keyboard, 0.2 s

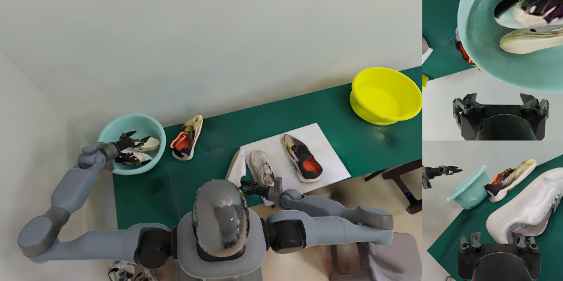R 106 1263 403, -86 35 36, 50 59 63, 67. L -363 1094 615, 51 49 71, -86 23 45, 93. Camera 1331, -1 89 46, 100 2 0

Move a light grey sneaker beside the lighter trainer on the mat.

R> w1 x41
